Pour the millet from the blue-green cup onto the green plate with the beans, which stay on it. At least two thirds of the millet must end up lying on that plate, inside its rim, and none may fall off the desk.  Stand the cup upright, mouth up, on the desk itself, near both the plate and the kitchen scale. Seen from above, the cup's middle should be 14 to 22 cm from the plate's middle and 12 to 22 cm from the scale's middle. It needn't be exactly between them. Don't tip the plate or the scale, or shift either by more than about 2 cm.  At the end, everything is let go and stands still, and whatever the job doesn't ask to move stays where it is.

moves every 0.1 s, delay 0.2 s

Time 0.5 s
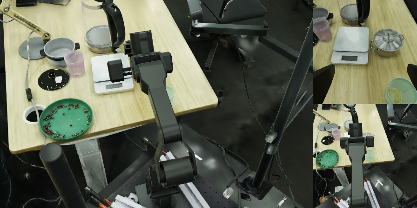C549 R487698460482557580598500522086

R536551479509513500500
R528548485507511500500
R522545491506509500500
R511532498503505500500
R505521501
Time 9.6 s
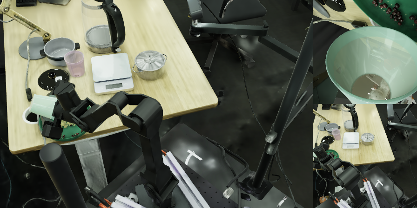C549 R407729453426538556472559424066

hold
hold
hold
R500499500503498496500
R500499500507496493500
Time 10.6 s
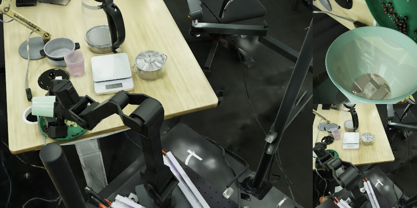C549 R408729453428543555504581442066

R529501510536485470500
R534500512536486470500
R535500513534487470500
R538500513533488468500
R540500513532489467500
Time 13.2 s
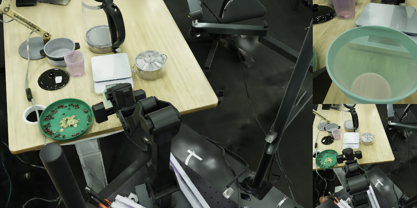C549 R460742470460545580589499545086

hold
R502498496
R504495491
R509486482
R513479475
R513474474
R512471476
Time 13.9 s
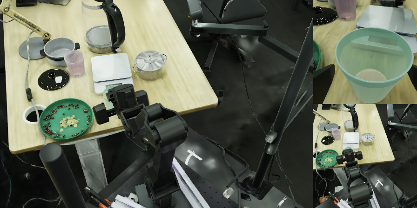C549 R463736463460545580589499545086

R508476485
R504483492
R501492497
R500497499
hold
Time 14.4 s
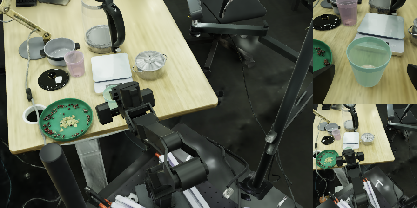C549 R466727456460545580589499545086

hold
hold
hold
hold
hold
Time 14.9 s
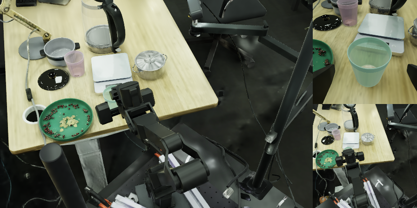C549 R466727456460545580589499545086

hold
hold
hold
hold
hold
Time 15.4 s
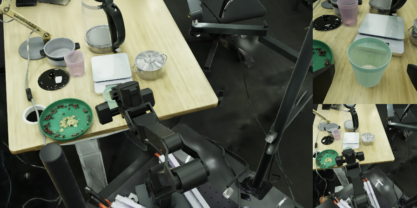C549 R466726456460545580589499545086

hold
hold
hold
hold
hold
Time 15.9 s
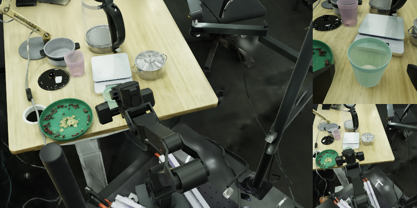C549 R466726456460545580589499545086

done
